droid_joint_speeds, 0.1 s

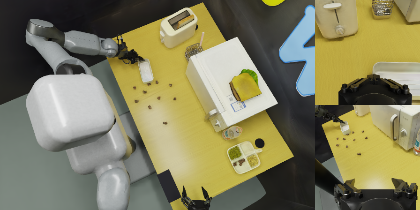R joints 26 -28 -65 107 46 -17 -80, 263 -384 292, 18 66 -73, 87 -46 -19, 89. L joints 112 -23 -39 -105 -59 13 -1, 352 414 34, 66 -16 -74, -19 -98 4, 1. Camera 163 -211 1361, 10 23 -97, 91 -42 0

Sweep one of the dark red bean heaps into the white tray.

[-0.04, 0.16, 0.12, -0.05, -0.04, -0.01, -0.20, 0.00, -0.04, -0.04, 0.10, -0.13, 0.02, 0.05, -0.14, 1.00]
